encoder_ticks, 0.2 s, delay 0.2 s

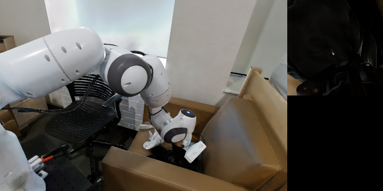R joints -21 69 -2 -87 5 156 -107, 592 -253 82, 0 0 -100, -98 18 0, 9. Camera 16 -425 818, 70 52 -49, 62 -78 6
1805,2836,2030,1063,2100,3818,829,9

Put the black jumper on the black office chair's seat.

1804,2772,2031,1005,2100,3811,828,0
